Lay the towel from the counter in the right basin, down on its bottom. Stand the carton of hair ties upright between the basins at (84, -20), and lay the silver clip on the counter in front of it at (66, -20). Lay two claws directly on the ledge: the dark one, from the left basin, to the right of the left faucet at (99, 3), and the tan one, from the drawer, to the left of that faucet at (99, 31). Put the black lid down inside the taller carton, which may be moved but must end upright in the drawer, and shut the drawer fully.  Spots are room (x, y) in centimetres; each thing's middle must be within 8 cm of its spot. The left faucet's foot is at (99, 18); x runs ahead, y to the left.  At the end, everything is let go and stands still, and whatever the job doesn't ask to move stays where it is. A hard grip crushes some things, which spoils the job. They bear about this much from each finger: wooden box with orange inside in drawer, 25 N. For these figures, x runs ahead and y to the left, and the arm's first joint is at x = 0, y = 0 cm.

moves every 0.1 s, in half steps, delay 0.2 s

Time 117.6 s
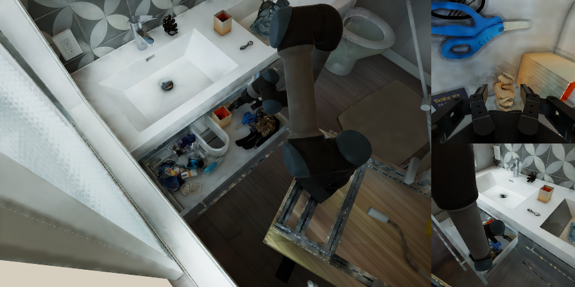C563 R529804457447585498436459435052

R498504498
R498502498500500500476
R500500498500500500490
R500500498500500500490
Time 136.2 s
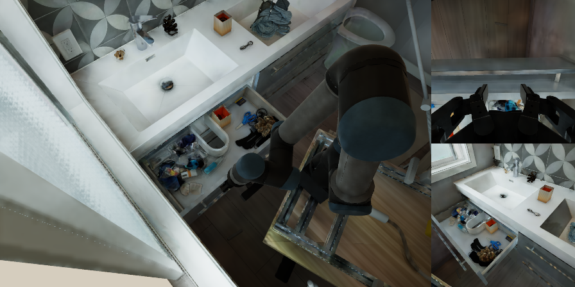C563 R525760340486598516426500432052

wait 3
R498508500
R498516500
R498524500
R500530500
R500534500
R500536500
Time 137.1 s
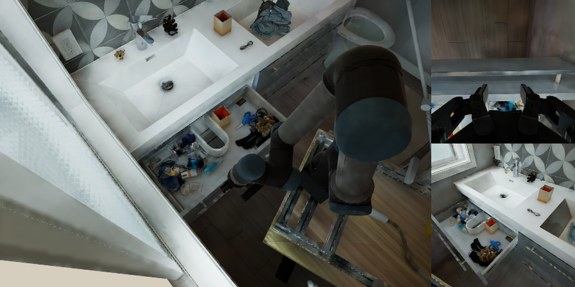C563 R524761340485598516426500432052

R502534500
R496528506
R492524512
R487518518500500500500
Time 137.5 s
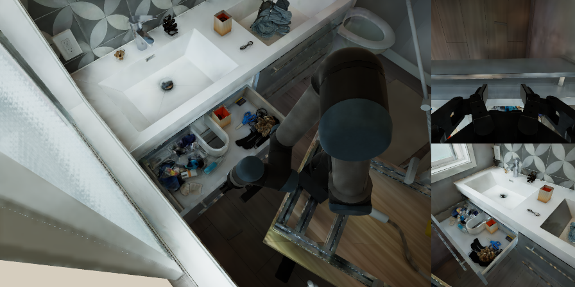C563 R524765340485598516426500432052

R481516521
R479514523502500502500
R477512523
R477512525
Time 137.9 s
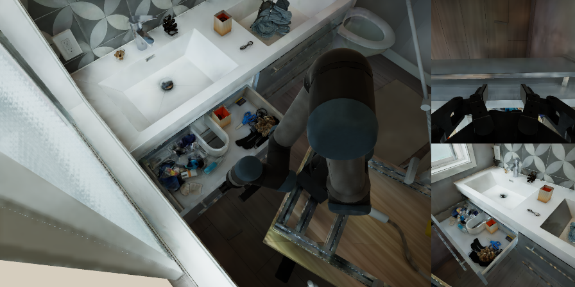C563 R523767342485598516426500432052

R475512525504500502500
R475512527
R475512527
R479510523504500502500
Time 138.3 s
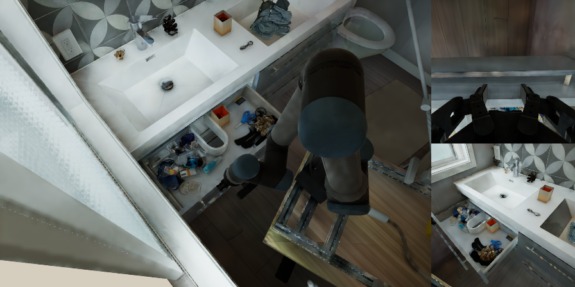C563 R520768345484597517427500432052

R479508523
R477506525
R477506527502500502500
R475504527502500504500
